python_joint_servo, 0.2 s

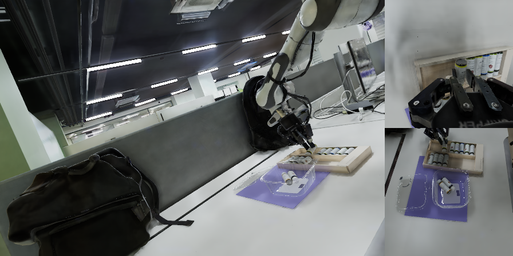R joints -31 62 12 -67 -15 103 -100, 578 -278 46, -40 7 -91, -91 11 41, 21. Camera 70 572 362, 85 -52 -5, -50 -79 -37
arm.servo_j([-0.543, 1.076, 0.205, -1.173, -0.261, 1.805, -1.753])
arm.gripper.move(0.021)

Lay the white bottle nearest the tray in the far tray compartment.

arm.servo_j([-0.615, 1.177, 0.257, -1.053, -0.175, 1.720, -1.861])
arm.gripper.move(0.000)
